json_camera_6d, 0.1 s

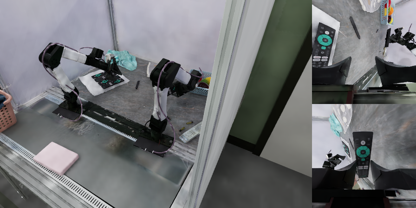R 112 -93 1379, -32 -1 95, 39 91 14, 44. L -271 -198 1467, 83 27 49, 56 -34 -76, 85. Camera 902, 0 -77 -64
{"right": {"position": [0.112, -0.093, 1.379], "rotation": [0.861, -0.418, 0.291, 0.393, 0.908, 0.142], "gripper": 0.044}, "left": {"position": [-0.271, -0.198, 1.467], "rotation": [0.045, -0.901, 0.431, 0.555, -0.336, -0.761], "gripper": 0.085}}

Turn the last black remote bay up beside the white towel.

{"right": {"position": [0.083, -0.127, 1.377], "rotation": [0.882, -0.389, 0.264, 0.304, 0.900, 0.312], "gripper": 0.000}, "left": {"position": [-0.238, -0.198, 1.435], "rotation": [-0.064, -0.860, 0.506, 0.441, -0.479, -0.759], "gripper": 0.086}}
